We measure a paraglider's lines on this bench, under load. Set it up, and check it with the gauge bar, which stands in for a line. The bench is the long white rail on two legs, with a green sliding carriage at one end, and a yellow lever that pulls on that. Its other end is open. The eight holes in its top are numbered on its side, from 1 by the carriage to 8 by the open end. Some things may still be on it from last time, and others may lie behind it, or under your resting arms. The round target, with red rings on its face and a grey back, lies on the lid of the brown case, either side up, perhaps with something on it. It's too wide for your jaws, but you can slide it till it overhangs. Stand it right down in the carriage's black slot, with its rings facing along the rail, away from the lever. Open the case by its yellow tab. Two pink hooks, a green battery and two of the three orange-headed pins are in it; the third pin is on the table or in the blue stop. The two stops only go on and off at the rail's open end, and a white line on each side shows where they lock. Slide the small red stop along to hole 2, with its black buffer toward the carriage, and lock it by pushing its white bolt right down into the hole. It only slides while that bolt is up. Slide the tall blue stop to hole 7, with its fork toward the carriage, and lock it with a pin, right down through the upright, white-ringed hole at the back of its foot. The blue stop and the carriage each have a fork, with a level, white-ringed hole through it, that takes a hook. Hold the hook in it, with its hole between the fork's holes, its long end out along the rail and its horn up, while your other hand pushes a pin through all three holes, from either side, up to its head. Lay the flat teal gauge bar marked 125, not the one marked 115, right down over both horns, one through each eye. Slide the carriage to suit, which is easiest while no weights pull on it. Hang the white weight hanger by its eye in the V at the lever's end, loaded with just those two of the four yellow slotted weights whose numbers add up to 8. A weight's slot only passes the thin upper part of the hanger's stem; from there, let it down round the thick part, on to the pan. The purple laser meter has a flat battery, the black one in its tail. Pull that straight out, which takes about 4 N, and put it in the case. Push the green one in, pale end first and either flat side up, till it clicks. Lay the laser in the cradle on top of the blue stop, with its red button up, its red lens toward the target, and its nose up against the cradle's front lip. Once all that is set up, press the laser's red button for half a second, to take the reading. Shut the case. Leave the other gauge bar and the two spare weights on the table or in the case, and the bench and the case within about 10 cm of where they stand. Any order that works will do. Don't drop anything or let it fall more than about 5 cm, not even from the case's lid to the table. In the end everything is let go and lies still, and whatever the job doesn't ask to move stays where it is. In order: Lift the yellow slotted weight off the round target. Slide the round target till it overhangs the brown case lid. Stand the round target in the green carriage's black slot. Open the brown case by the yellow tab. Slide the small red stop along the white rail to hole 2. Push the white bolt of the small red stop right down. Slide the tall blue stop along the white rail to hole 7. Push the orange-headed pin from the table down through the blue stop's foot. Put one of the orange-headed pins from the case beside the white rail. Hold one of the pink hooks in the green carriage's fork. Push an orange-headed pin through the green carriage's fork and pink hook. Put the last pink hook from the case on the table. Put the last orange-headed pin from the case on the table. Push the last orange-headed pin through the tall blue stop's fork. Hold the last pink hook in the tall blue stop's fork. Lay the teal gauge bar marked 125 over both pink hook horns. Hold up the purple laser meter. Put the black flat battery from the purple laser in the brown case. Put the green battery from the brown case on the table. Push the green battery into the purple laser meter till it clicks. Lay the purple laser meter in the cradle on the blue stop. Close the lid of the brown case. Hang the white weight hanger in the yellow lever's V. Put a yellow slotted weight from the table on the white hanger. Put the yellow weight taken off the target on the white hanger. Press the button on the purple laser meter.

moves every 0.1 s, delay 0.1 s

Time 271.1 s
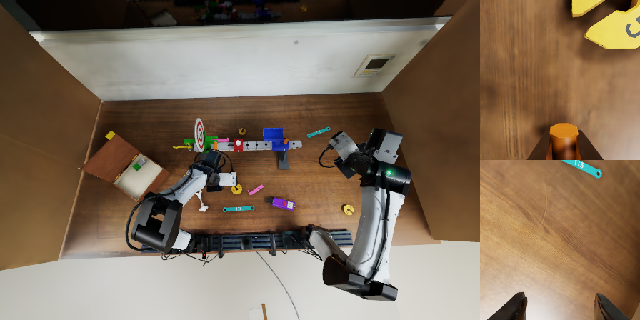C570 R587662310516585550574456551038 L472726303520598506503505400013

L494517485493500502490
L494516485493500502490
L495513488494500502490
L497506494
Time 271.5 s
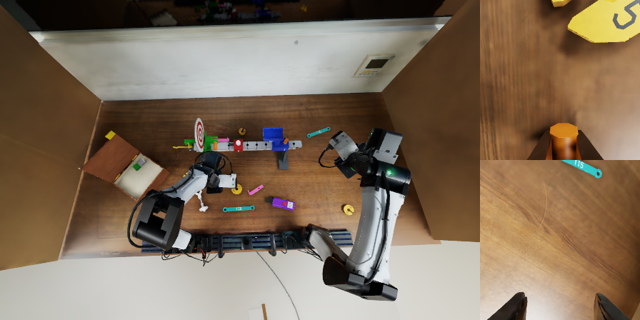C570 R587662310516585550574456551038 L471729301519598502503502400013

L500500500500500500490
hold
L500499499
L499498499
L499497499
L499496499
L499496499
L499496500
L500495500500500500532
L499496500500500500532
L500495501501500500521
L501495504
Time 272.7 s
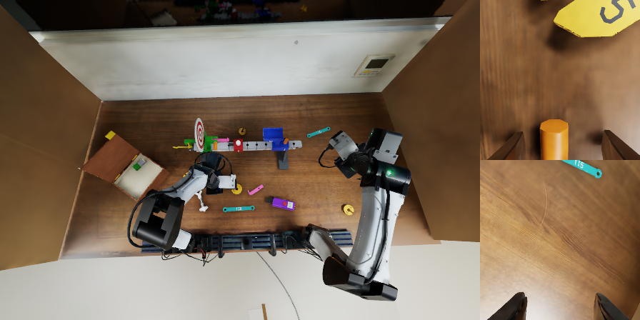C570 R587662310516585550574456551038 L471729300518598500503500400043

L501495504
L501496503
L501497503
L500498503
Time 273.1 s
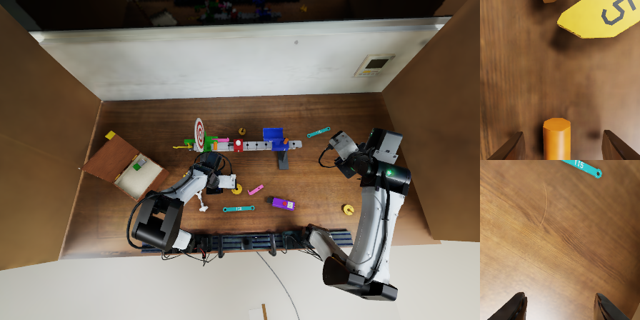C570 R587662310516585550574456551038 L471728300519598501503501400044

L500499502
L500499502
L500499502
L500499502
L500499502
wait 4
R489505499499497501500 L498493500
R479510498498494502500 L497486500
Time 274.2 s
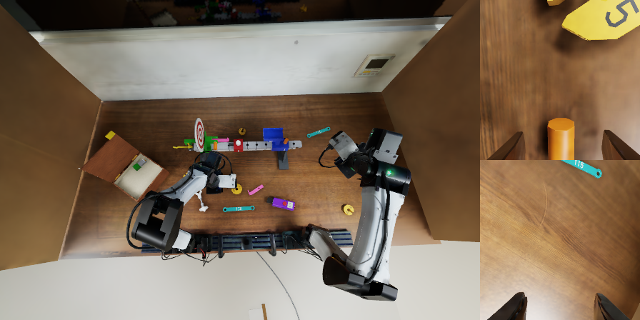C570 R586662310516585550574456551038 L471728300519598501503501400044

R457522495496488505500 L492469501502499500500
R440530492495483507500 L488458502503498500500
R429534491494481509500 L474449505507492501500
R428534491493482509500 L464448508511487503500
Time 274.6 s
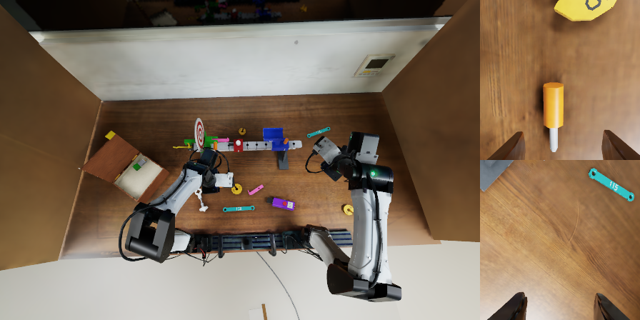C570 R569670309502588547565463567038 L466715300519598503507502400044

R428535490493482510495 L454449508513483505500
R428536489492483510495 L450450508513481506500
R428537488491483510500 L448451508513480506500
R428538488490483509500 L448452507513480506500
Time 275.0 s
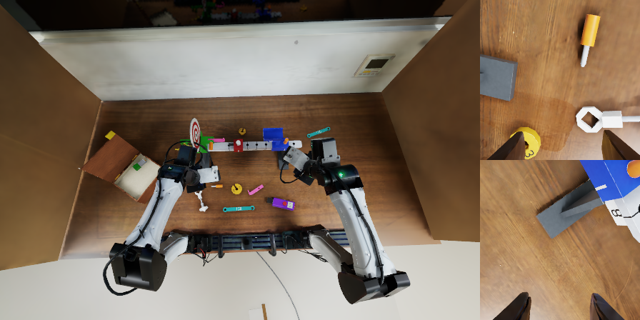C570 R545681307484590540549473582034 L450696301512597521527517405044

R428540487489483509500 L448452506512481507500
R428540486489482509500 L449452506512481507500
R429539484489482509495 L449452506512481507500
R429539483489481508495 L448452505512481506500
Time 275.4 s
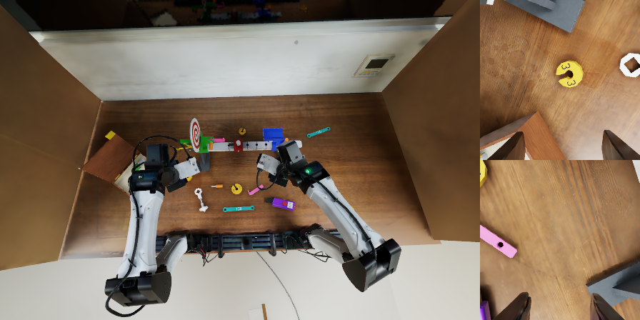C570 R521693306468591528532483593032 L433679303499593537547533418044

R429539482488481508500 L448451505511481506500
R429540481488480507500 L449451505511481506500
R429538482489480508500 L460463504508485505500
R426532485490479509500 L470477504505489503500
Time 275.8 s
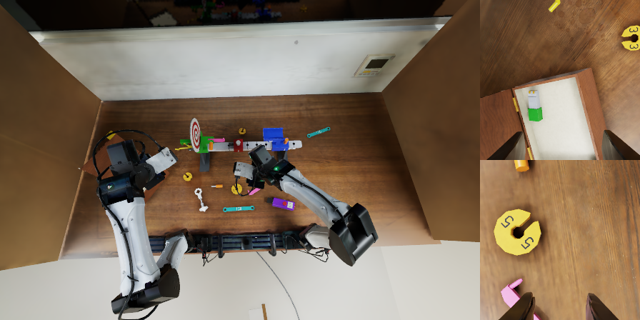C570 R498708302458590510512495599030 L416660304483585550560549437044

R436526490493484509500 L484495504500494500500
R447525491495487507500 L492503504498497499500
R466520492497492504500 L497506504497499499500
R476515495498495503500 L497506503497499499500
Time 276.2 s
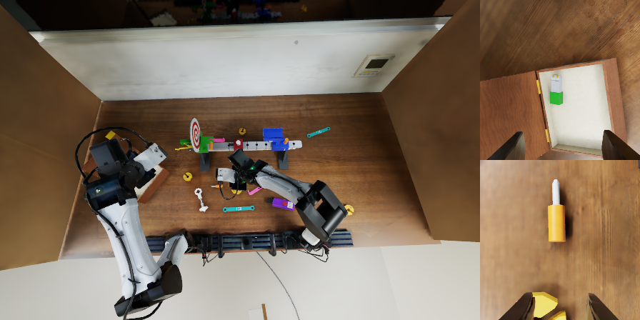C570 R481719300452587498498501600030 L413657304480583551562551440044

R485506498499497502500 L497506504
R489500499 L497506504
R491497499 L497506503
R492497499 L498503501
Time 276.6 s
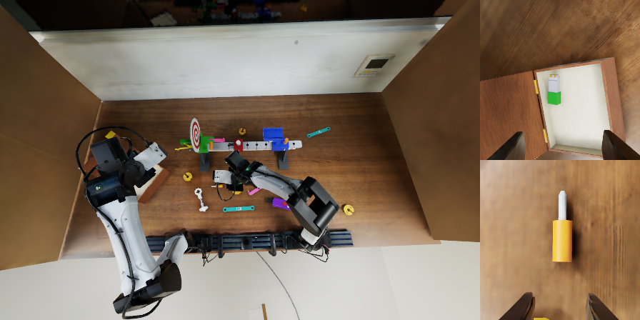C570 R479720300451587497497502600030 L413659305481585549562550439044

R492498498
R492498498
R494499498
R497500499
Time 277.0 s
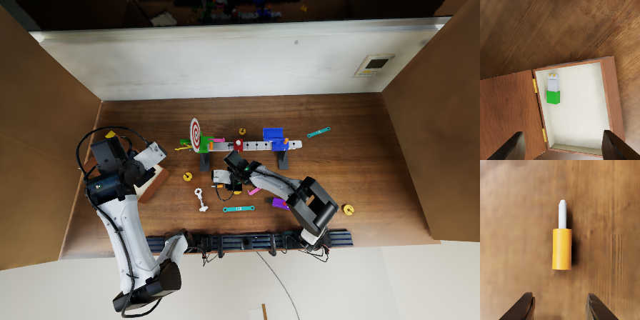C570 R478720300450587497496501600030 L412659305480585549562549439044

hold
hold
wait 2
R495508501
R490514502500501500500
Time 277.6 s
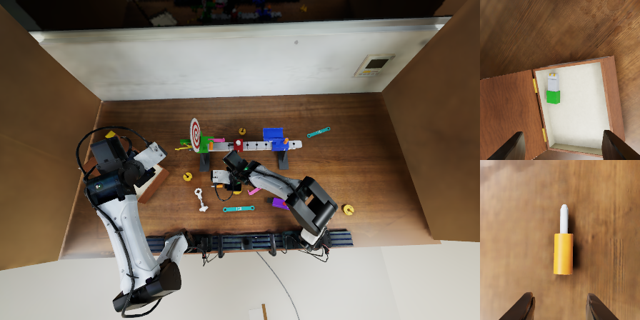C570 R477720300450586496495502600030 L412659305480585549562549439044

R490517502
R492515501
R493511502
R494509503
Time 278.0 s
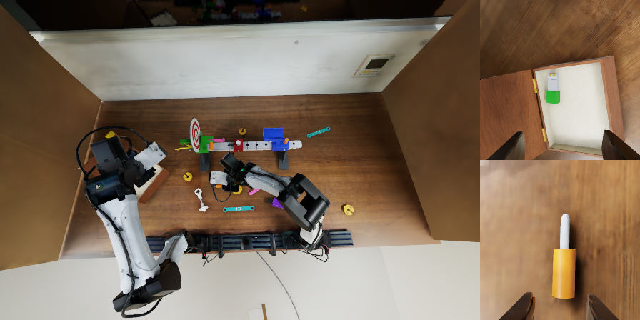C570 R474726299450586495495503600030 L412659305480585549563549440044

R497506503
R498506503
R497506503
R496508503
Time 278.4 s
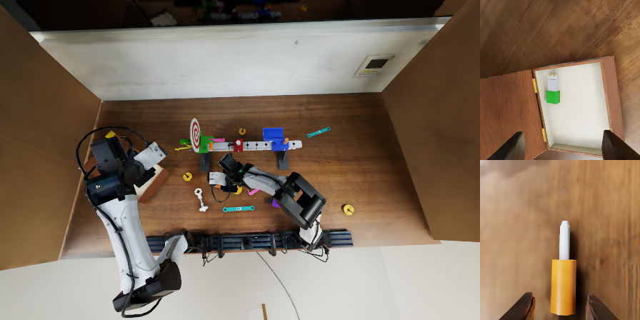C570 R472728299449586495495503600030 L412659305480585549563549440044

R496508503
R498506503
R499503503
R501503503
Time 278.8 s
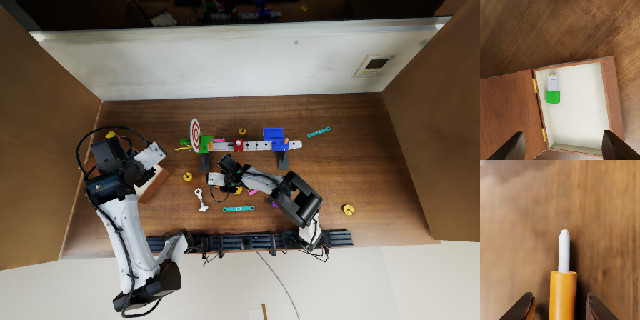C570 R471729299449586495495503600030 L412659305480585549563549440044

R501503503
R501503503
R501503503
R502503503
R502503502
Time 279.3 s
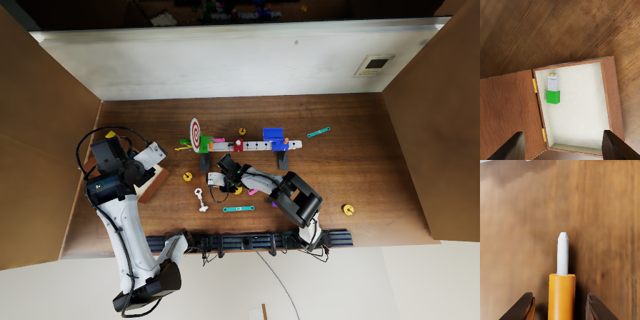C570 R471729300449586495495503600030 L412659305480585549563549440044

R502503502
R502503502501501499476
R502503501500501499476
R503503500500501499491
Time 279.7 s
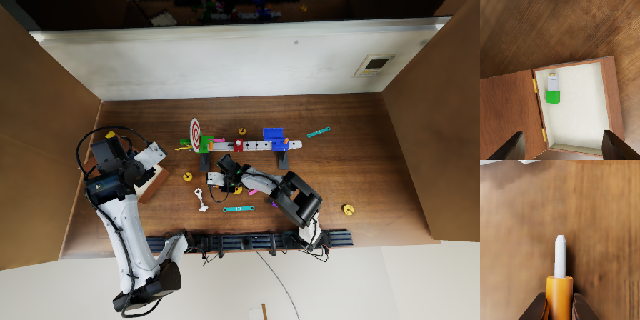C570 R470729300448586496496502600013 L412659305480585549563549440044

R503503500500501499493
R503503500500501499493
R503503500500501499493
R503503500
R503503499
R503503499
R504503499
R503503499
R503503499
R503503499
R504503499
R504497498 L509505499500501498500
R504491498 L518511498500502496500
